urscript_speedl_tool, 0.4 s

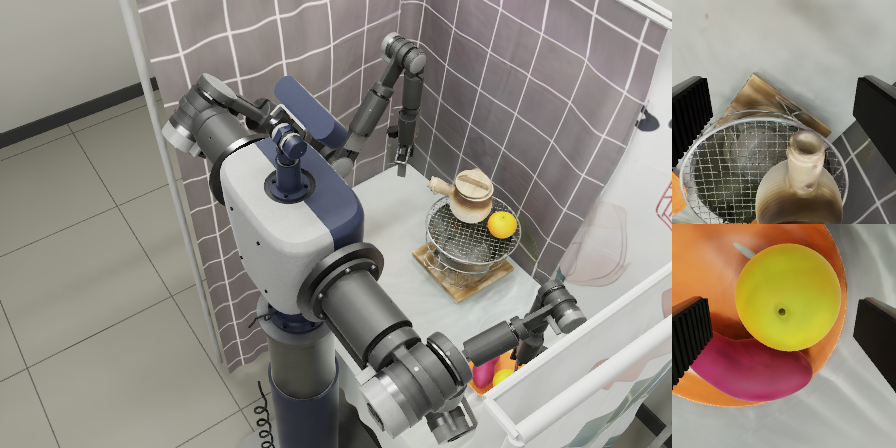R 437 1499 795, -4 100 -4, -20 -5 -98, 73. L 185 1271 1287, 1 100 0, 31 -1 95, 72. Camera 1582, 0 76 65, 100 0 0

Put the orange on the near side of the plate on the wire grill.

speedl(in_tool([-0.001, 0.008, 0.041, 0.00, 0.00, 0.00]), a=5) # right
rq_move(0) # right
speedl(in_tool([0.000, 0.000, 0.000, 0.00, 0.00, 0.00]), a=5) # left
rq_move(1) # left
